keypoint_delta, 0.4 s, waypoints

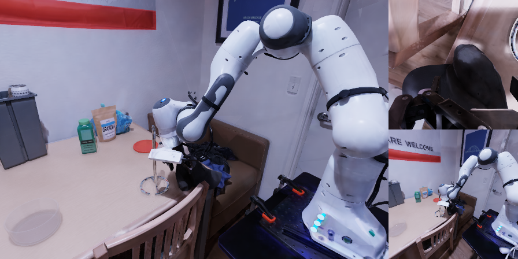R -25 557 755, 23 96 14, -91 16 39, 88. Camera 664, 2 42 91, 100 -6 0

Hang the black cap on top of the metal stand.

R508575511495502499494499498
